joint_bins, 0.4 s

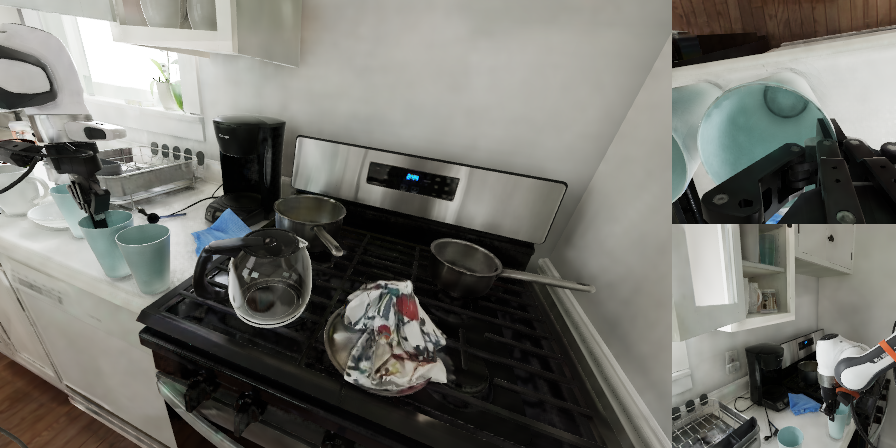R joints 4 -21 15 -152 -3 129 21, 375 98 110, 0 -13 -99, 0 99 -13, 3. Camera 149 -575 423, 81 40 -44, 49 -87 11

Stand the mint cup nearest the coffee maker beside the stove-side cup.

128 128 128 128 128 128 128 1
